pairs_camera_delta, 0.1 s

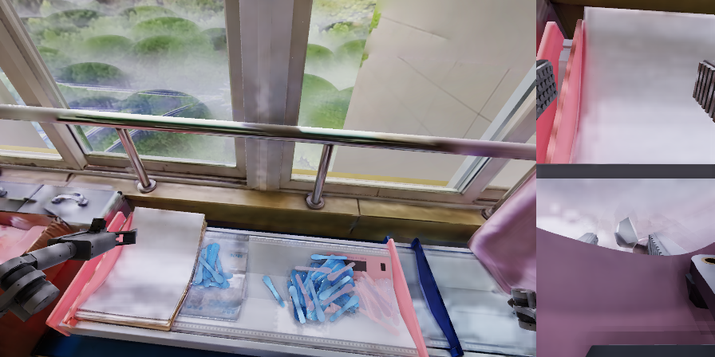R 899 414 874, 71 13 69, -50 -60 62, 32. L -436 157 756, 1 0 100, 100 5 -1, 81. Base. Camera 809, 3 -72 -69

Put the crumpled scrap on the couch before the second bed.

R: position x=-2 y=+0 z=+2 rotation rx=+0.1 ry=-0.2 rz=+0.0 grip=+1 | L: position x=+0 y=+0 z=+0 | base forward=+0 left=+0 turn_left=+0.0
